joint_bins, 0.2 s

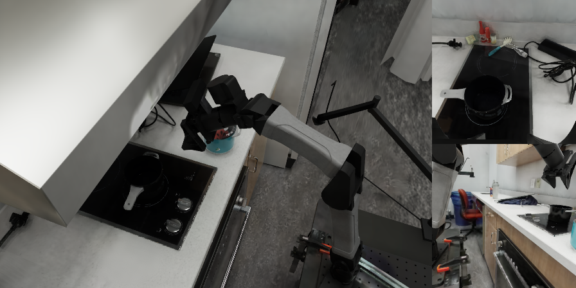R joints 2 108 118 -43 -19 -12, 509 63 187, 78 35 -52, 41 -91 -1, 56. Camera 68 515 883, 40 -52 -75, -79 -61 0

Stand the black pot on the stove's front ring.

128 128 128 128 128 128 191
